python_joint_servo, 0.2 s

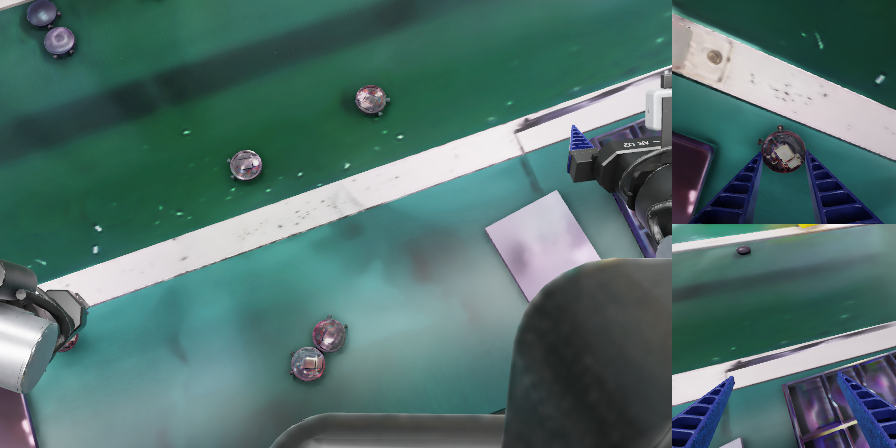R joints 2 -8 0 -119 -12 56 -95, 434 -232 95, 79 9 -60, 12 -99 1, 103. L joints 26 64 2 -117 49 67 27, 185 454 27, 13 12 -98, 70 -71 0, 42. Camera 95 114 950, 24 0 -97, 0 -100 0
right.servo_j([0.040, -0.146, 0.002, -2.080, -0.217, 0.984, -1.655])
right.gripper.move(0.103)
left.servo_j([0.454, 1.119, 0.028, -2.036, 0.856, 1.164, 0.464])
left.gripper.move(0.042)

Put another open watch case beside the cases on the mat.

left.servo_j([0.454, 1.120, 0.027, -2.042, 0.856, 1.168, 0.460])
left.gripper.move(0.031)
